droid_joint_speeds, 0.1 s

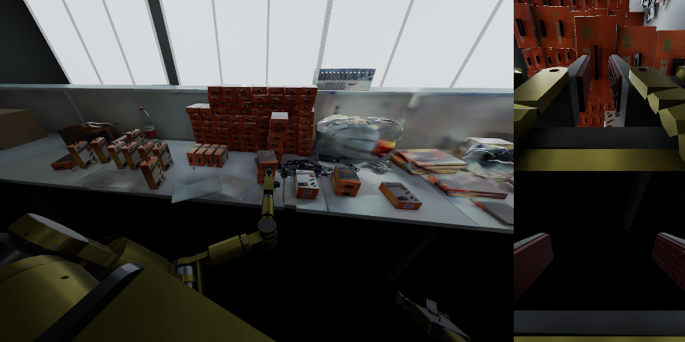R joints -102 90 -104 101 -19 -44 -158, 560 -431 -223, 74 -2 -67, -2 -100 0, 83. L joints -106 -106 132 -72 88 65 5, 723 273 114, 94 35 0, 0 0 -100, 16. Torso joints 54. Base. Head 25 33. Camera 50 25 587, 76 36 -55, 42 -91 -1

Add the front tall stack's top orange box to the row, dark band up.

[0.00, 0.00, 0.00, 0.00, 0.00, 0.00, 0.00, 0.00, -0.32, 0.32, 0.37, 0.13, -0.57, 0.25, -0.22, 0.81, 0.000, 0.000, 0.000, 0.00, 0.00, 0.00]
